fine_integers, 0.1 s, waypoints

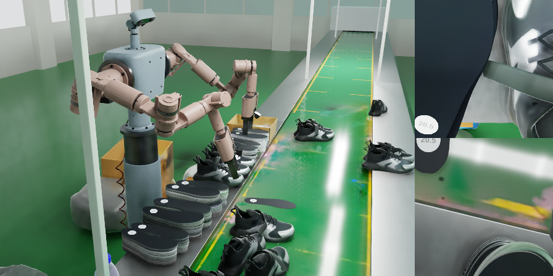R 500 -105 145, 33 12 -94, 23 -97 -4, 63. L 429 337 180, -5 0 -100, 0 -100 0, 81. Camera 948 -1676 890, -32 88 -34, 94 34 0
49963,-10531,14516,-29978,-3383,-5294,6273,42930,33692,18007,-31395,58,844,8139

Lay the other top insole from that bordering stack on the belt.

39680,-13386,15433,-29411,-3290,-5296,6169,42898,33664,17973,-31367,135,864,8154
